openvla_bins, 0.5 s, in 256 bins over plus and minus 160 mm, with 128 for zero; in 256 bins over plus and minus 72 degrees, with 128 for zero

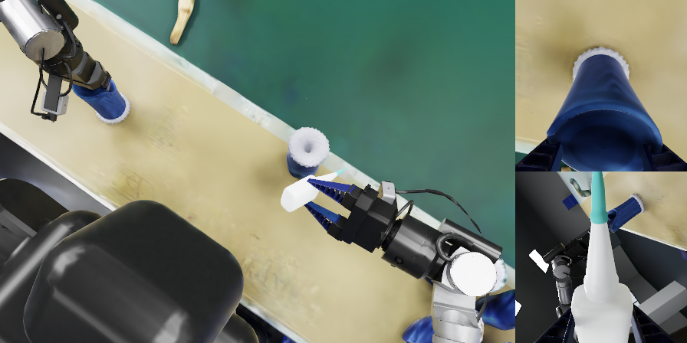R 93 36 771, -80 -50 32, -18 71 68, 48. L -372 -194 967, 0 24 97, -95 -30 8, 60. Camera 1029, -1 -24 -97

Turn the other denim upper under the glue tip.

128 128 128 128 128 128 9 128 125 115 128 128 129 47
